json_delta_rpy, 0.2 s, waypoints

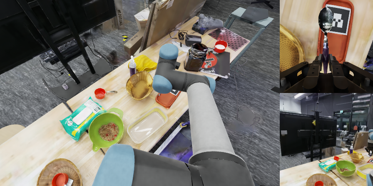R 272 -433 127, -3 -11 -99, -100 -8 4, 14. Camera 146 2 771, 29 -42 -86, -83 -56 0

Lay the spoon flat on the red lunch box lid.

{"arm": {"position": {"x": -33.7, "y": -44.3, "z": -13.3}, "rotation": {"roll": -3.0, "pitch": -2.7, "yaw": -9.3}, "grip": 0.00}}
